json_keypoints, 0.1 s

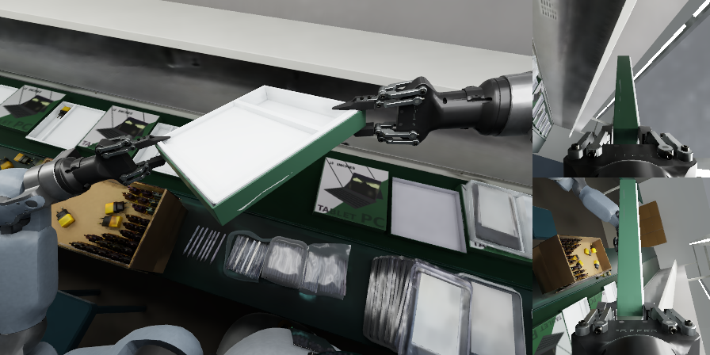R 407 42 646, -5 94 -33, 25 33 91, 33. L 332 329 565, 51 -85 16, 25 32 91, 32. Camera 105 75 932, 50 15 -85, 28 -96 0
{"right": {"points": [412.5, -70.7, 686.2, 400.6, 33.7, 622.5, 413.6, 51.1, 670.4]}, "left": {"points": [271.5, 431.2, 546.3, 338.7, 337.8, 589.3, 325.5, 321.0, 541.4]}}

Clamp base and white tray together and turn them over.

{"right": {"points": [409.3, -62.9, 698.2, 402.0, 43.1, 638.9, 409.9, 56.8, 676.2]}, "left": {"points": [268.6, 434.2, 547.0, 334.2, 338.3, 578.7, 330.1, 331.6, 560.3]}}
